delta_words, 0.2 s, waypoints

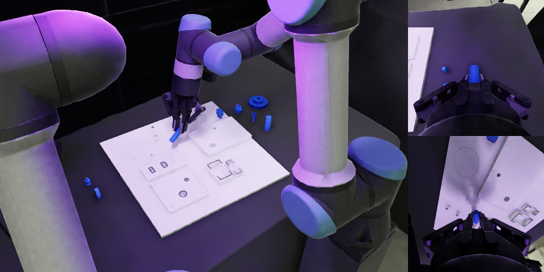R -68 764 932, -16 97 -19, 84 3 -54, 13. L -382 762 718, 25 88 -40, -85 0 -52, 26. Camera 835, 0 65 76, 100 0 0

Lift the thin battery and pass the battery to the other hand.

R left 63 up 4 near 10 tipnear 3 cw 17 tipleft 4 close 13 L right 0 tipaway 0 open 1
